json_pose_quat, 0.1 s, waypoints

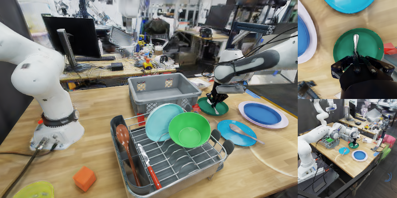R 772 -19 18, 0 1 -100, 25 97 1, 5. Camera 186 576 545, 80 -23 -56, -27 -96 2
{"arm": {"position": [0.772, -0.019, 0.018], "rotation": [0.001, -0.124, -0.992, -0.003], "gripper": 0.005}}

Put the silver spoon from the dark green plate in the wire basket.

{"arm": {"position": [0.770, -0.017, 0.022], "rotation": [0.003, -0.124, -0.992, -0.002], "gripper": 0.000}}
